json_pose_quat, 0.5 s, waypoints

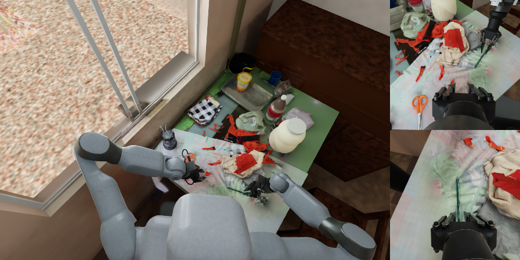R 296 -299 13, -2 36 -93, 96 -25 -12, 24. L 344 -45 159, 19 -51 -84, -94 -35 0, 34. Camera 34 -9 1305, 45 3 -89, 8 -100 1
{"right": {"position": [0.296, -0.299, 0.013], "rotation": [0.156, -0.786, -0.590, -0.102], "gripper": 0.024}, "left": {"position": [0.344, -0.045, 0.159], "rotation": [0.164, 0.787, -0.547, 0.233], "gripper": 0.034}}

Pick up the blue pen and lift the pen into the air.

{"right": {"position": [0.295, -0.298, 0.011], "rotation": [0.157, -0.785, -0.591, -0.099]}, "left": {"position": [0.339, -0.050, 0.163], "rotation": [0.167, 0.784, -0.549, 0.237]}}
